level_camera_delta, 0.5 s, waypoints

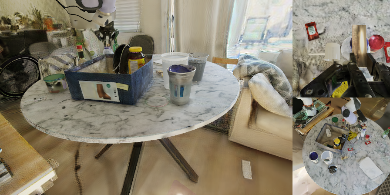R -241 126 981, -24 82 52, 91 1 42, 24. Camera 280, -2 46 89, 100 5 0

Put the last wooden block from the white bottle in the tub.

R631425373463501483476
